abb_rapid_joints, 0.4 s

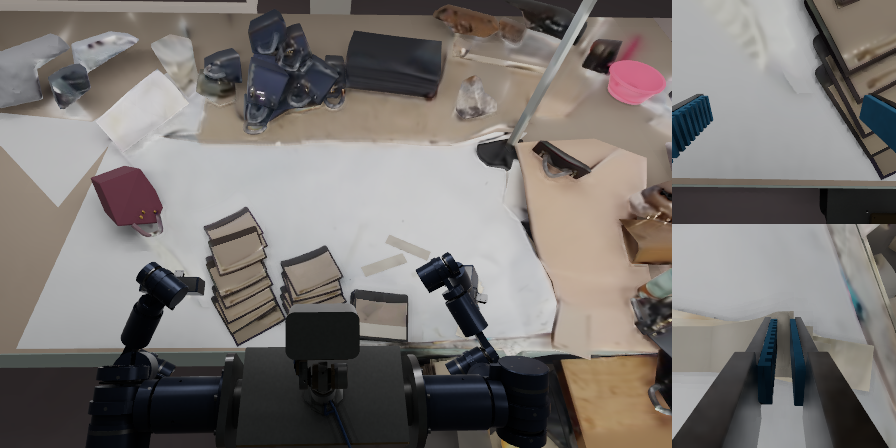R joints 127 -87 59 79 -5 -130 -56, 354 -508 66, -13 -48 -87, -96 27 -1, 8. L joints -106 -75 116 -134 -15 128 -35, 386 438 145, 26 3 -96, 0 -100 -3, 92. Camera -144 -6 1350, 55 -2 -84, -1 -100 2
T_ROB_R: MoveAbsJ [127.2,-87.1,59.3,79.3,-4.9,-129.8,-55.9], vmax, fine, tool0;
T_ROB_R: g_MoveTo 8.1;
T_ROB_L: MoveAbsJ [-106.0,-75.3,116.4,-134.0,-15.3,127.6,-35.4], vmax, fine, tool0;
T_ROB_L: g_MoveTo 91.7;

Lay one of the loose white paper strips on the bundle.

T_ROB_R: MoveAbsJ [119.0,-87.4,57.9,84.6,-7.5,-128.4,-53.3], vmax, fine, tool0;
T_ROB_R: g_MoveTo 0.0;
T_ROB_L: g_MoveTo 91.5;
